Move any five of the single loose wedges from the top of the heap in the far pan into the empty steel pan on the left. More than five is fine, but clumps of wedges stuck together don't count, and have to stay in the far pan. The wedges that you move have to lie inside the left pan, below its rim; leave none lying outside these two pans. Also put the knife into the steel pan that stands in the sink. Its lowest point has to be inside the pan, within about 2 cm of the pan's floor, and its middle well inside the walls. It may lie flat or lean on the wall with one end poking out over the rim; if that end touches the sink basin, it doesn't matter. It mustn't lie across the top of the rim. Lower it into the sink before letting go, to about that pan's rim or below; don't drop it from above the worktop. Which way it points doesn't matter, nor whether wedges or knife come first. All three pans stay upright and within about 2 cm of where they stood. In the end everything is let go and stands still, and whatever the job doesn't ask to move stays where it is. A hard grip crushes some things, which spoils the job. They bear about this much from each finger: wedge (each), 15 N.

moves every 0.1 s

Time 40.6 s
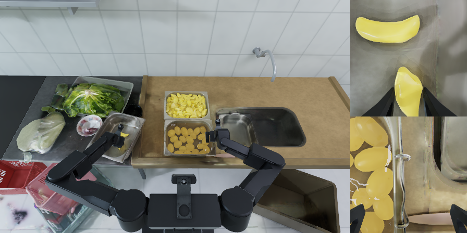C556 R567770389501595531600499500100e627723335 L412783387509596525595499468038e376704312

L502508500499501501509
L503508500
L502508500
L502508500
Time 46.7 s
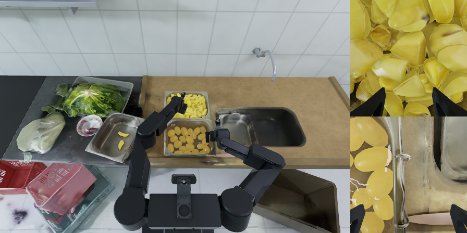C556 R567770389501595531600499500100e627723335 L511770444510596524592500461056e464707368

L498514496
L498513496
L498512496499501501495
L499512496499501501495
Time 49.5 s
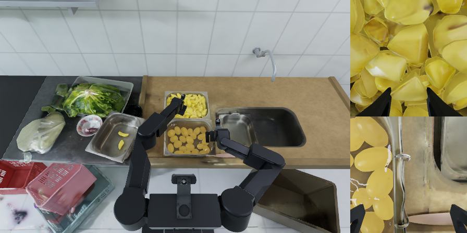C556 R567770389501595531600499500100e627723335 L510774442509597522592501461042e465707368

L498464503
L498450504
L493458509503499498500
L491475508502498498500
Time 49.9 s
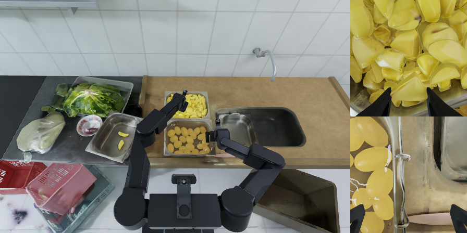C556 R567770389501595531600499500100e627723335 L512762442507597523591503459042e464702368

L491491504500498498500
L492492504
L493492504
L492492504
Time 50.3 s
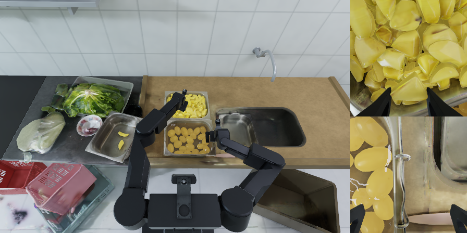C556 R567770389501595531600499500100e627723335 L511762442508597523592502460042e463701368

L493495503
L495497502
L500497501
L502497500
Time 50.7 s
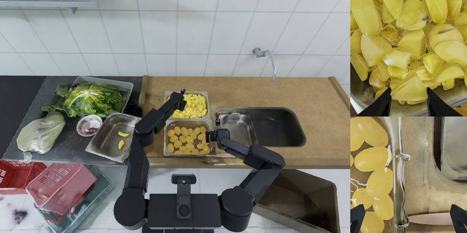C556 R567770389501595531600499500100e627723335 L509762443508597522592501461042e462701368

L501497500
L501498500
L501498500
L500498501
L500498501
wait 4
L482499492
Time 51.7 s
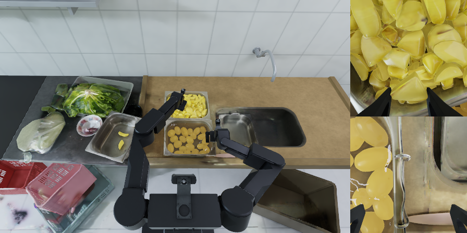C556 R567770389501595531600499500100e627723335 L509761443508597523592501461042e459701367

L463498483
L441497476500500500500
L436496473
L440496468500501500500
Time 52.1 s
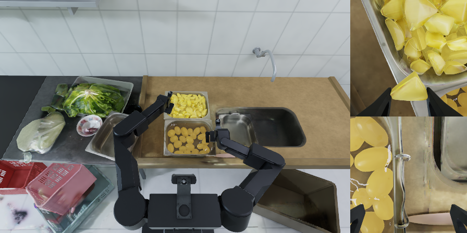C556 R567770389501595531600499500100e627723335 L485760435507597523593501464042e434701364

L444495467
L443495468
L439495469501500500500
L438496469
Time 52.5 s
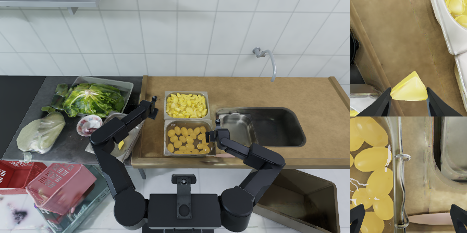C556 R567770389501595531600499500100e627723335 L461759423507597523594501465042e409700352

L439496469
L439496470500500500500
L438495471
L436495472500498500500
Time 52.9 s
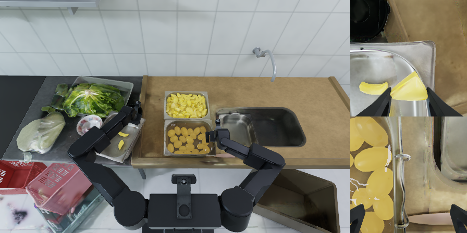C556 R567770389501595531600499500100e627723335 L436757412508597523593501465042e391698336

L435495472
L435498471
L436501471500498500500
L443520475
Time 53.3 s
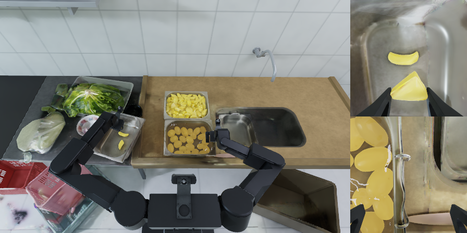C556 R567770389501595531600499500100e627723335 L412756401508597524594501465042e379697319

L449540479
L464563483497497501500
L472577484496497502500
L482566486496499502500
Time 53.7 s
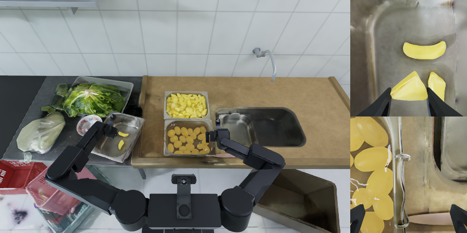C556 R567770389501595531600499500100e627723335 L401774398510596526594499466042e376701314

L486551489496499502500
L493530495497500502500e502515504
L498522496497501502500e502513504
L505514499499501500519
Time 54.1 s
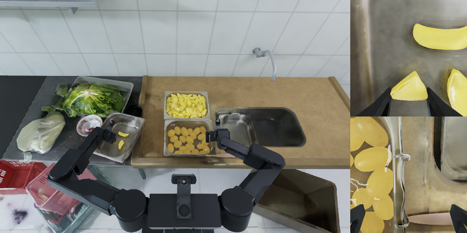C556 R567770389501595531600499500100e627723335 L397784395508597523595499468042e376705314

L505508501499501501519
L504508500499501501512
L504509499
L504509499
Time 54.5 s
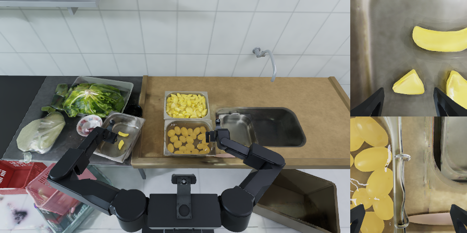C556 R567770389501595531600499500099e627723335 L397784395509597524595499468059e376705314

L504509499
L504507499
L501504499
L499502499
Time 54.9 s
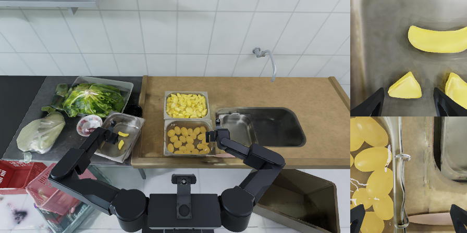C556 R567770389501595531600499500099e627723334 L398785395508597523594500467059e377706315

hold
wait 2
R507488497499486499500 L501485501
R513475495499472499500 L503469502
R529469496500471499500 L506451506
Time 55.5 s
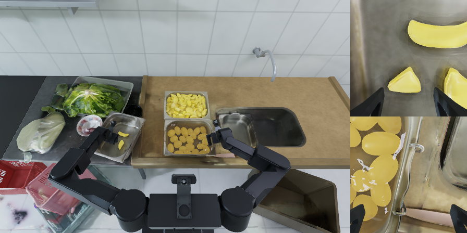C556 R567769386495596526597499523099e631721330 L398785394507598519594500467059e377706315

R531468498502471499500e530458465 L508437509504501499500
R533480498502471499460e524461468 L506434507504500498500
R540491497501471497460 L504438504503499499500
R544505494498473497461 L504447503
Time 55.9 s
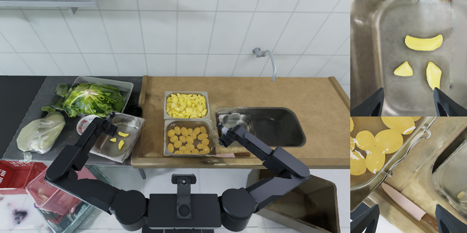C556 R577761382484596521573497568065e641708317 L401764397506598520594501467059e376700313

R543508495499473498482 L504455503503500498500
R544507495499473498500 L501473500
R546507496499473497500 L499485500
R544509498500473497500 L499492498
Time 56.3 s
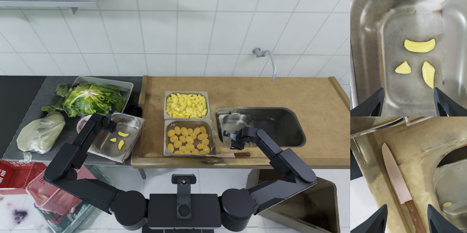C556 R590766376478597508532499595046e644706311 L403754398507597522594501467059e376698313

R541510499500472498500 L499493497
R537517499499478498500 L499492498
R532523500500485499500 L497493498
R519533498499492501500 L498496499
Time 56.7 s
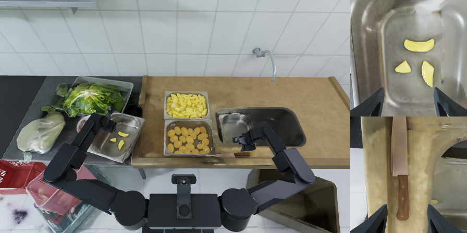C556 R606773374480598502495497600046e644708311 L402753398507597523594501467059e376697312

R513544492497500502500e499521499
R504529495498501501500e499510500 Le501493501
R500510496 Le501493501
R498505497 L498501499
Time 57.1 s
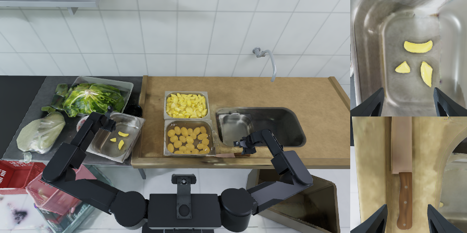C556 R609781373480598501495498600046e644712310 L403750398508597524594500467059e376695312

R498506497 L498505498
R498506497 L499503499
R499506497
R498505497 L499503499
R499504498 L499502499
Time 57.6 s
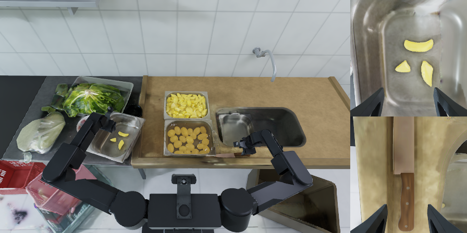C556 R609782372480598501495498600046e644712310 L402751398508597523594500467059e376695311

R498502500
R499502500
hold
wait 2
R496511499
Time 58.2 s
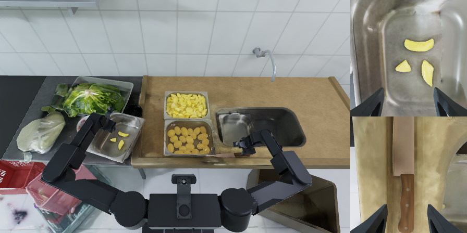C556 R609783372479598500496499600046e643713311 L402751398508597523594500467059e376695311

R491521499
R492525498
R494519500
R498512502e498500504
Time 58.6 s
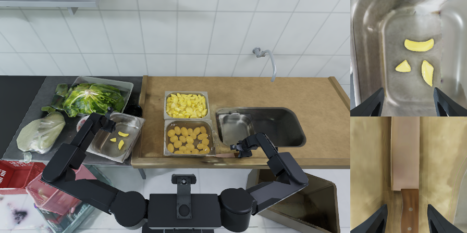C556 R606791371480598499495500600046e642717312 L402751397508597523594500467059e376695311

R499509502e499497505
R502505500
R500500500500500500500
R500500500500500500500
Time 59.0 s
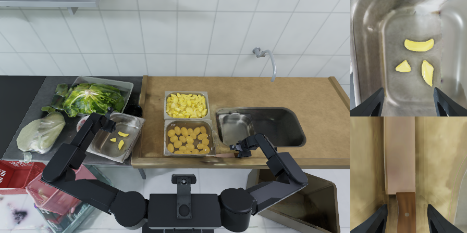C556 R606793372479598501496499600046e642718312 L402751397508597523594500467059e376695311

hold
hold
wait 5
R501500500500500500494
R501500500500500500494
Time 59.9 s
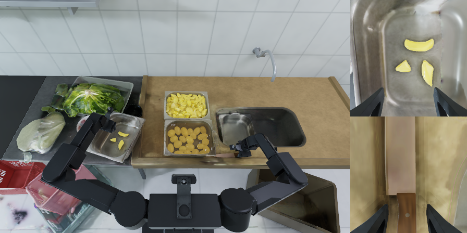C556 R606793372478598500496499600042e642718312 L402751397508597523594500467059e376695311

R501500500500500500490
R501499500500500500494
hold
hold
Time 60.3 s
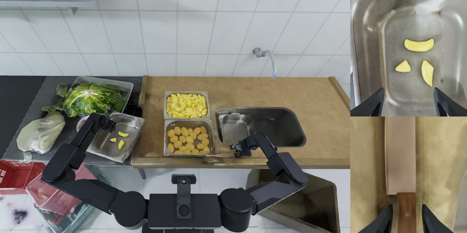C556 R606793372478598500496499600034e642718312 L402751397508597523594500467059e376695311

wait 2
R500501500500499499500
R501503500
R501503500
R499502500
R499502500499499500494e499495504
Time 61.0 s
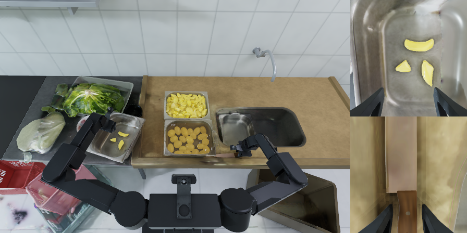C556 R606794372478598500496499600032e642718312 L402751397508597523594500467059e376695311

R499501501500499500494e499495504
R501499503501499498488
R501496504501499498488
R500496503501499499488
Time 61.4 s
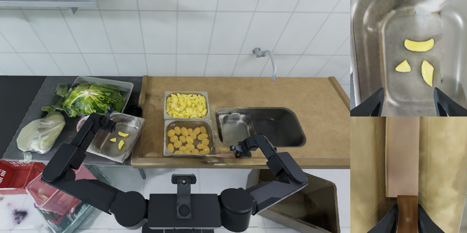C556 R607795371479598499496500600023e642718312 L402751397508597523594500467059e376695311

R498496503501499500488
R498496503501500500494
R499497503501500500494
R499497503501500501494
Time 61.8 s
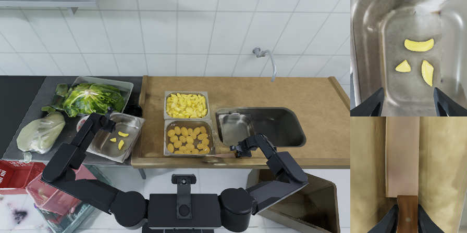C556 R607795372480598499495500600022e642717313 L402751397508597523594500467059e376695311

R498497502501500501504
R500497502
R500498501
R499498501
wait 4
R507485502
R514469503
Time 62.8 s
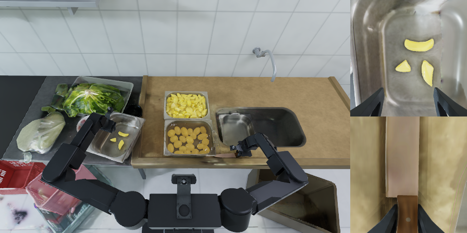C556 R607791372479598498493500600022e642716313 L402751397508597523594500467059e376695311

R519466515501512500500
R524476521501523499500
R524495524499532499500
R519504526499538500500
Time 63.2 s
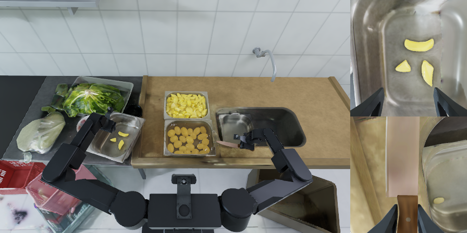C556 R611782382478597509527498596022e643710313 L402751397508597523594500467059e376695311

R519508527499539499500
R515507528499539500500
R513508528499538500500e496503509
R509512527499537501500
